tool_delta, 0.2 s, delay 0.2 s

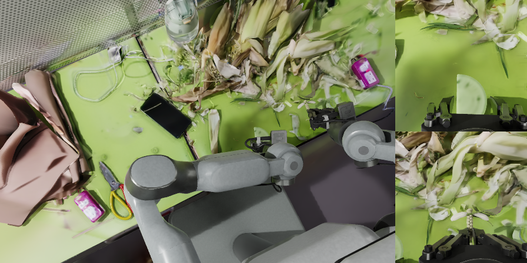R 351 1151 310, -17 86 48, 94 0 33, 9. L 215 1218 231, -3 91 41, 100 0 7, 60. Camera 1230, 0 98 21, 100 0 0

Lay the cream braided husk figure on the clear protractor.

R500500500500500500495 L503498494500500500503
